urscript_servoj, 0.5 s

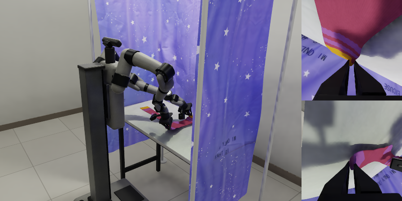R joints -66 66 -111 -123 -28 36 -25, 289 -203 48, 33 0 -94, 80 52 29, 10. L joints -36 -2 -60 -64 -84 4 -50, 573 -109 42, 61 -11 -78, -32 87 -38, 11. Camera -733 -1428 823, 55 76 -34, 81 -58 0
servoj([-1.1466, 1.1545, -1.9389, -2.1457, -0.4851, 0.6238, -0.4394]) # right
rq_move(227) # right
servoj([-0.6250, -0.0396, -1.0508, -1.1093, -1.4740, 0.0703, -0.8811]) # left
rq_move(224) # left

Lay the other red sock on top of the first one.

servoj([-1.3205, 1.2198, -1.9598, -2.1265, -0.5837, 0.2950, -0.5076]) # right
rq_move(255) # right
servoj([-0.7010, 0.1748, -1.1332, -1.4468, -1.3873, 0.2527, -1.2091]) # left
rq_move(255) # left
